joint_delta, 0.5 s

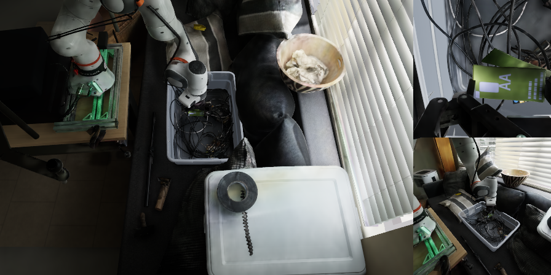R joints -6 38 -9 -132 13 167 64, 459 -159 -78, -4 -3 -100, 100 -2 -4, 80. Camera 472 -909 1149, 2 45 -89, 100 -6 0

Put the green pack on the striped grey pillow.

R617453479422509536596480
